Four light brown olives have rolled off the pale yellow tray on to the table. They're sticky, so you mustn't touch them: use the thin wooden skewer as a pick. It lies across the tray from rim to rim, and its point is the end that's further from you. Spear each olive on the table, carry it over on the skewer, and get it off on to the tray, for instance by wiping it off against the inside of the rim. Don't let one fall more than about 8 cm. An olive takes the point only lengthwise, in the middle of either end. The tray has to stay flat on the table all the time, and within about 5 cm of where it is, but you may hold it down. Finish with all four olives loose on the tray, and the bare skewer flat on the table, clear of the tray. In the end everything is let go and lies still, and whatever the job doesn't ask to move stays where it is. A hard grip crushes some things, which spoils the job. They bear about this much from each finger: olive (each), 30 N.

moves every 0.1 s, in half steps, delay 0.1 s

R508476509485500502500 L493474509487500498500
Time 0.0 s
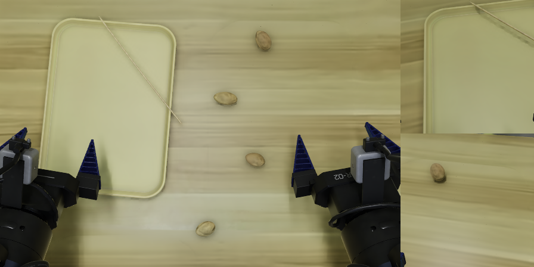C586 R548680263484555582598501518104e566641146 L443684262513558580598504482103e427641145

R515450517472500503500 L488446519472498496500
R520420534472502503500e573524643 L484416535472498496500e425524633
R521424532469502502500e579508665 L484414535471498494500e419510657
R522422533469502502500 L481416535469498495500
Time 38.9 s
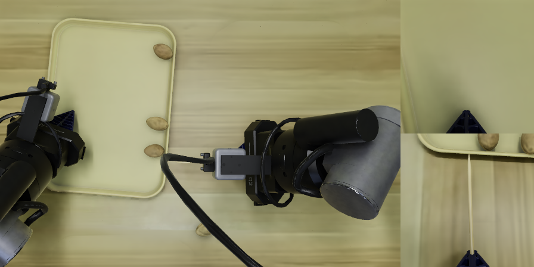C586 R509695249444583496492499600001e596614214 L442708274522577560594500466000e392628183

R534498452500480496499 L495516484
R529498455499482498499 L495516484
R527498459499482498499 L495516484
R528500460498484497499 L495516484
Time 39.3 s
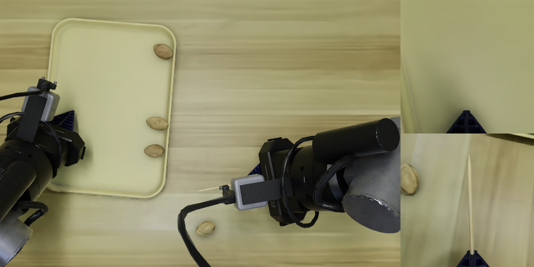C586 R516694240447584489478499598001e601610211 L442708274522577560594500466000e392628183

R517498466499486498499 L495516484
R510500478500492500499 L495516484
R509500480500494500499 L495516484
R509500480499494498499 L495516484
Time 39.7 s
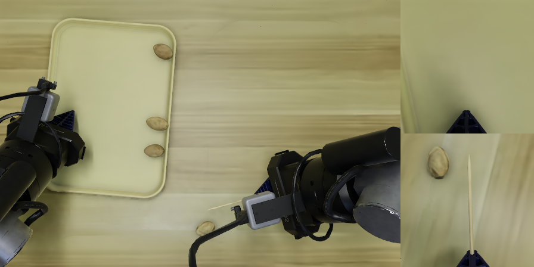C586 R520694236449585485471499596001e603608210 L442708274522577560594500466000e392628183

R508500482499494498499 L495516484
R507500484500494500499 L495516484
R510500485500494500499 L495516484
R509500483499494498499 L495516484
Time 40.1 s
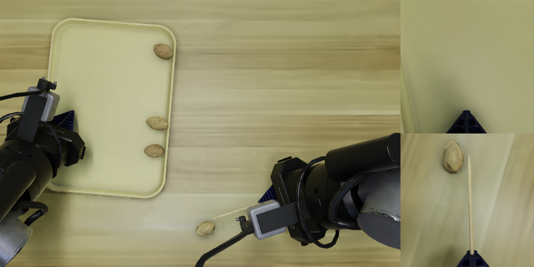C586 R522694233451586484467499594001e604607209 L442708274522577560594500466000e392628183

R506500483497494499499e505486504 L495516484
R503500489e503488505 L495516484
L495516484
L495516484
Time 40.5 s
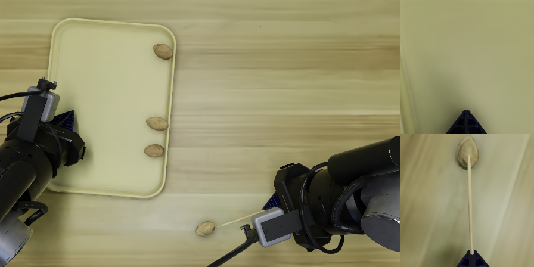C586 R523694231452586481464501593001e605606210 L442708274522577560594500466000e392628183

L495516484
L495516484
L495516484
L495516484
L495516484
R508516502504500495499 L495516484
R515530502506500490499 L495516484
R511536498502500492499 L495516484
R503536498500500496499 L495516484
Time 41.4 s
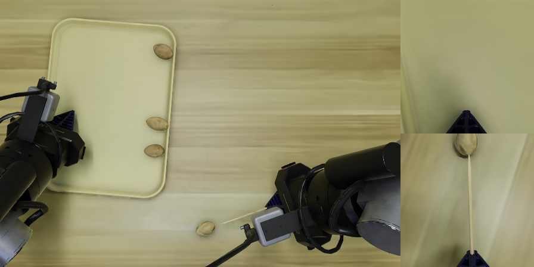C586 R524698232456588483464500593001e604607210 L442708274522577560594500466000e392628183

R498532497 L495516484
R491526493 L495516484
R489514493 L495516484
R489506493e494496513 L495516484
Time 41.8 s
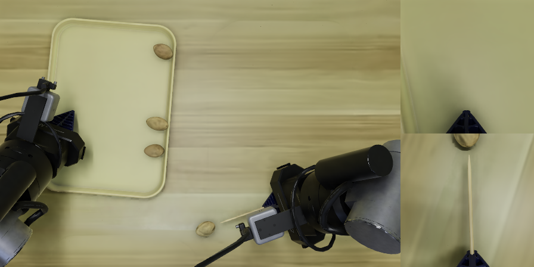C586 R523703231456588483464500593001e602609211 L442708274522577560594500466000e392628183

R484502493e493494516 L495516484
R480498493 L495516484
R477498493 L495516484
R478500490 L495516484
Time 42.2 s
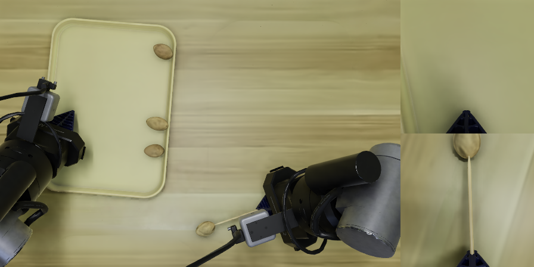C586 R520703230456588484465500594001e600610212 L442708274522577560594500466000e392628183

R480502491 L495516484
R480502491 L495516484
R482504492 L495516484
R484506493 L495516484
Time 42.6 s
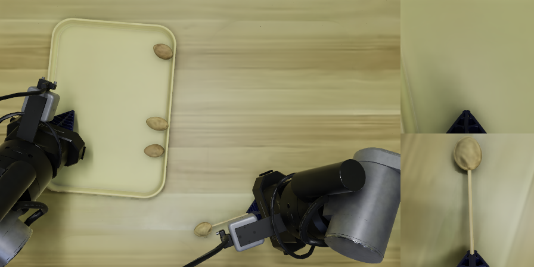C586 R516704229456588483465500594001e599611213 L442708274522577560594500466000e392628183

R485506495e488500512 L495516484
R487506494e489500513 L495516484
R491496496 L495516484
R495488496 L495516484
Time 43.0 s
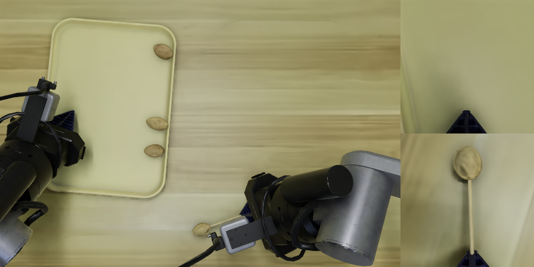C586 R514704228456588483465500594001e598611215 L442708274522577560594500466000e392628183

R499474498499500503499 L495516484
R502466499499500505499 L495516484
R499462503 L495516484
R498460501499500505499 L495516484
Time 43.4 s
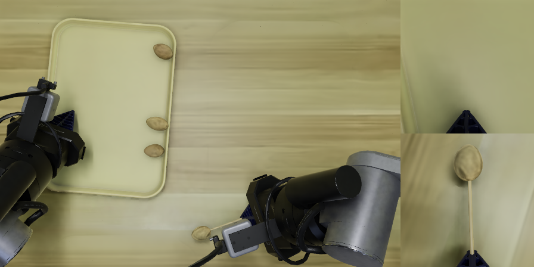C586 R514699227454587483464500593001e599609215 L442708274522577560594500466000e392628183

R498476501 L495516484
R499492503 L495516484
R498498501 L495516484
L495516484
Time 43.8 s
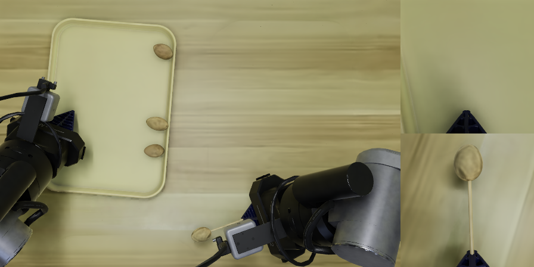C586 R514696227453586482465500594001e600607215 L442708274522577560594500466000e392628183

L495516484
L495516484
L495516484
L495516484
L495516484
R476502519499512503499 L495516484
R454504537499526505499 L495516484
R442504546499532505499 L495516484
R442504544499532505499 L495516484
R453504535500524504499 L495516484
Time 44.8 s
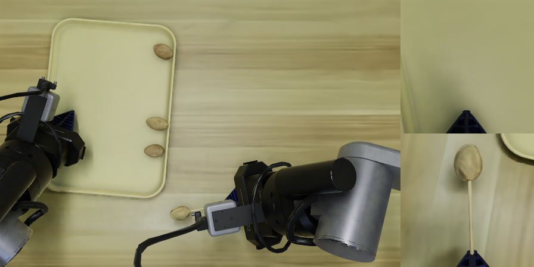C586 R503696236447584492485500599001e595612217 L442708274522577560594500466000e392628183

R455508534500522504499 L495516484
R448512538499528503499 L495516484
R457508530499522503499 L495516484
R476524514499512503499 L495516484
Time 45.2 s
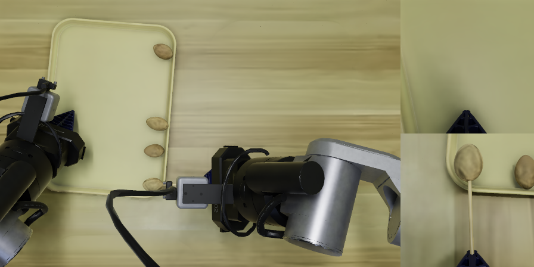C586 R494697242444583500500500600001e590617218 L442708274522577560594500466000e392628183

R490544511500510500499 L495516484
R498546501500508500499 L495516484
R507540496e497524479 L495516484
R522524494 L495516484
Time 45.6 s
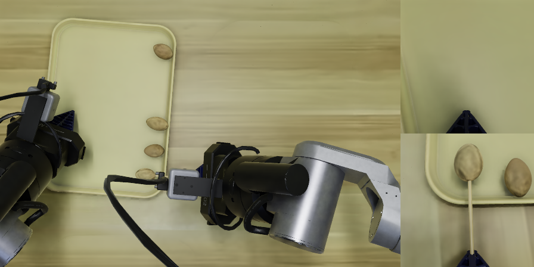C586 R492705244443582504506500600001e587621216 L442708274522577560594500466000e392628183

R528506497 L495516484
R535500500 L495516484
R533500497 L495516484
R532500495 L495516484
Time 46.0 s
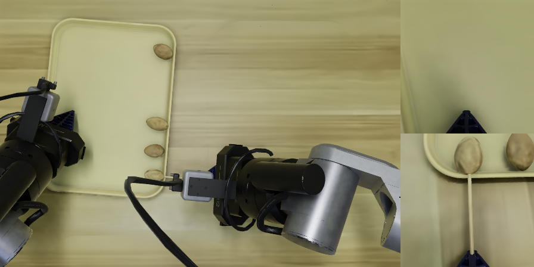C586 R498705243443582504506500600001e591620213 L442708274522577560594500466000e392628183

R533500497 L495516484
R526488496 L495516484
R520476498 L495516484
R503460498 L495516484
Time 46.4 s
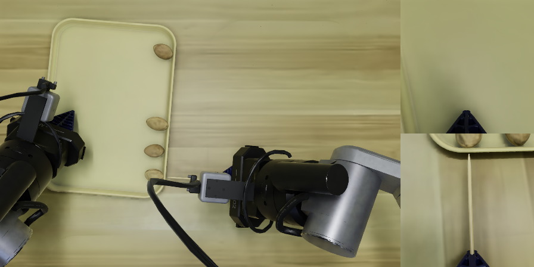C586 R503703243443582504506500600001e595618212 L442708274522577560594500466000e392628183

R496452500 L495516484
R492468502 L495516484
R498490501 L495516484
L495516484
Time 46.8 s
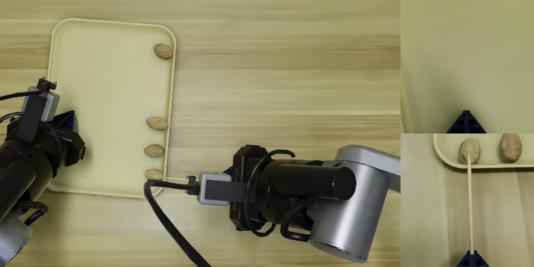C586 R502697243443582504506499600001e597615212 L442708274522577560594500466000e391627183

L495516484
L495516484
L495516484
L495516484
L495516484
R528512500499500503499 L496488486
R556524500499500505499 L496460486
R548522502 L500466493
R525526499 L508456505496504498500
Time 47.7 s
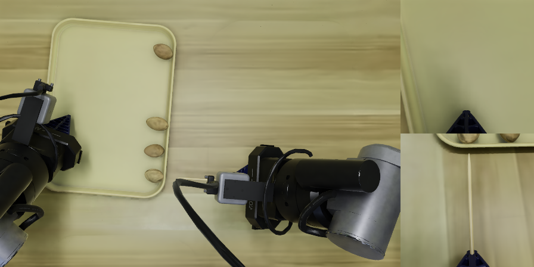C586 R510700243442581503507500600001e600613210 L441703272521579558594500466000e389624184

R515532498500500504499 L511442507491508496500
R519534496 L512436516495510499500
R511528498 L514438515492510498520
R503522501 L516436516486512497520
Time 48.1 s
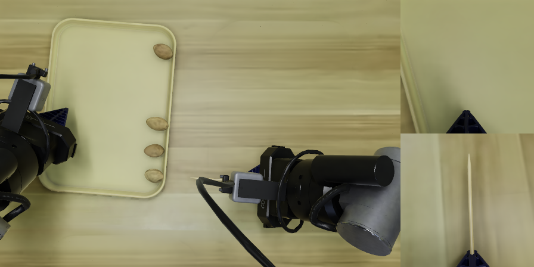C586 R513705243441580504506500600001e601614208 L443693273526582550592495461005e386617191

R499522498 L516432523489512497515
R498512497 L514432524489510497522
R496504498 L512434521486512497520
L512434523489510497512
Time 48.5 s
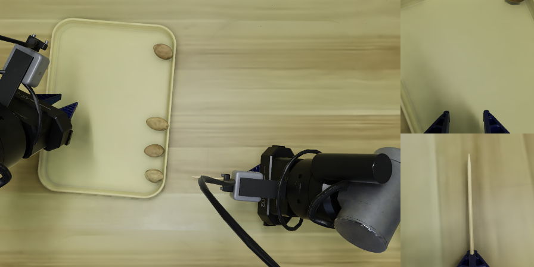C586 R513708243441580504506500600001e600615208 L448679277533586539587487453038e385610200

L510436524487510498522e515482545
L513434522486510499521e520482549
L516434523487508498511
L514436520487510498500
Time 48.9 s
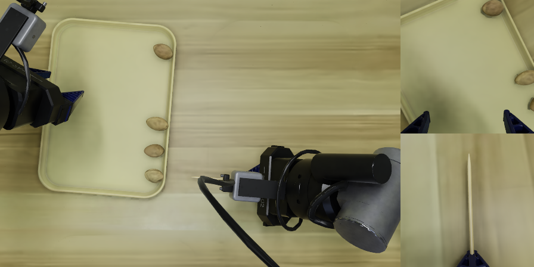C586 R513707243440580504506500600001e600616208 L450666281537589528584482448059e388605210

L513442518487510498500
L511448519490506499500
L510460513493504500500
L506478506
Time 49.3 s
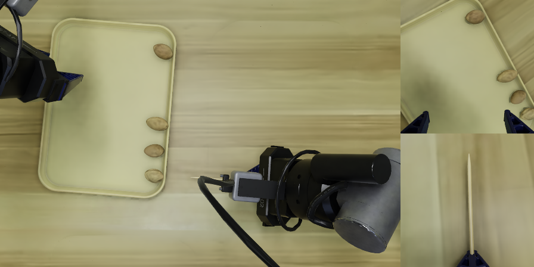C586 R513708243440580504506500600001e600616208 L453656284539590520581477446059e392600218

L504484502496504500500
L504484502493504500500
L505480504495502499500
L504486502496502500500
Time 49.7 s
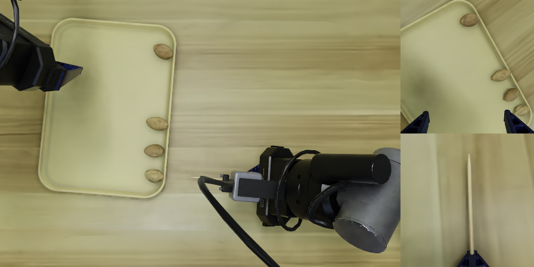C586 R513708243440580504506500600001e600616208 L454652285540590517580475445059e394599221

L503488501496502500500
L504490500496502500500
L503490501496502500500
L503490501496504500500
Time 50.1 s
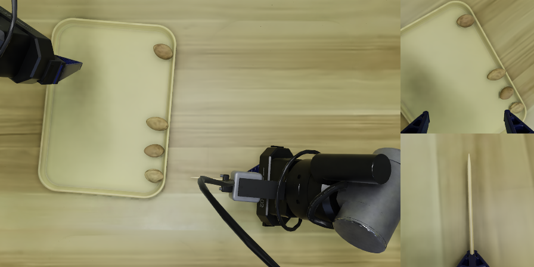C586 R513708243440580504506500600001e600616208 L454649286540591514579474444059e396597223

L502494499
hold
L500502496
hold
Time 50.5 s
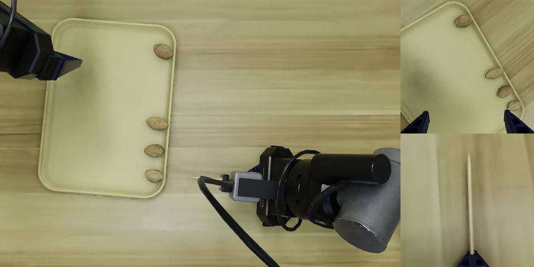C586 R513708243440580504506500600001e600616208 L455648286540591513578473443059e397597224

hold
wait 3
R500500500500500500515
R500500500500500500515
R500500500500500500511
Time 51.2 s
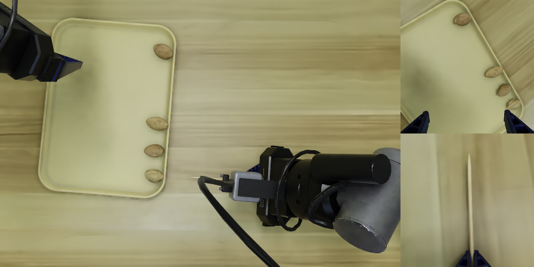C586 R513708243440580504506500600013e600616208 L455649286540591512578473443059e397597224

hold
hold
hold
hold
R502472499500500500515
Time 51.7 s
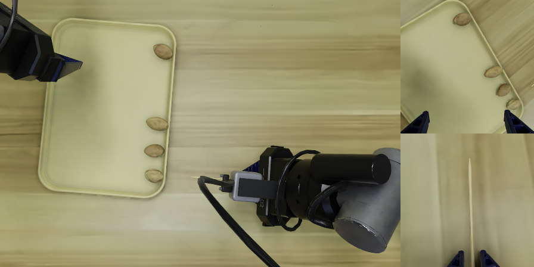C586 R513708243440580504506500600014e601614208 L455649286540591512578473443059e397597224

R502446499500500500515
R515420505502498499523
R526410505503498498516
R536404502502500496524
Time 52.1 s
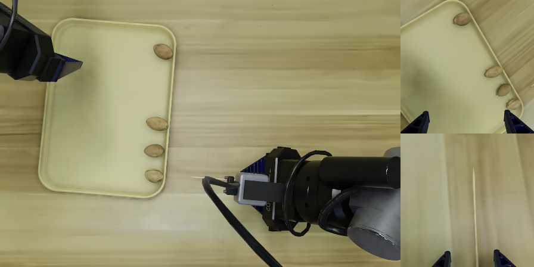C586 R516694242441581503507501600042e605607207 L455649286540591512578473443059e397597224

R537402499501498497517
R533414501503498498510
R530430503e524452481
R516462500e513478487
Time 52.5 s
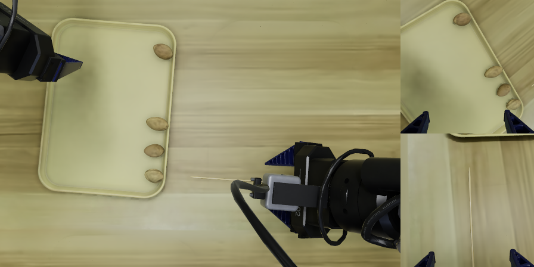C586 R523677242442582504507500600059e611596205 L455649286540591512578473443059e397597224

R505488501
hold
hold
hold
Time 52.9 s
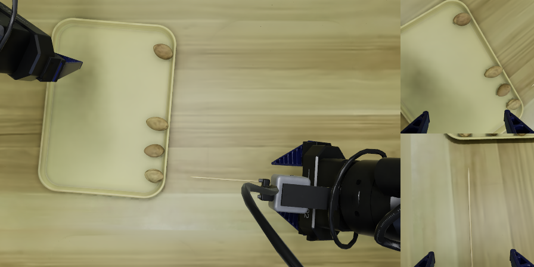C586 R523676242442581504507499600059e612594204 L455649286540591512578473443059e397597224

hold
hold
hold
hold
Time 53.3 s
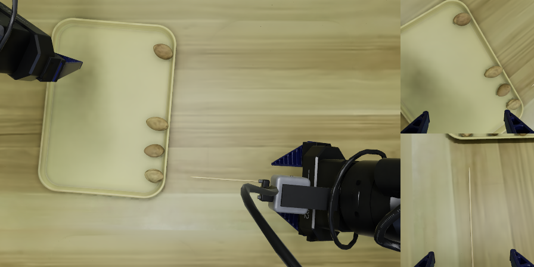C586 R523676242442581504506499600059e612594204 L455649286540591512578473443059e397597224

hold
hold
hold
hold
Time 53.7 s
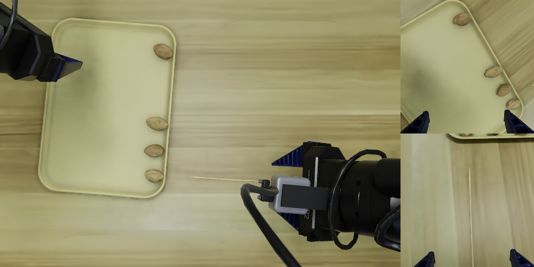C586 R523676242442582504506499600059e612594204 L455649286540591512578473443059e397597224

hold
hold
hold
hold
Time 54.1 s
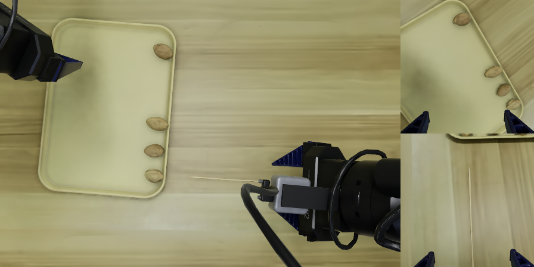C586 R523676242442582504506499600059e612594204 L455649286540591512578473443059e397597224

done
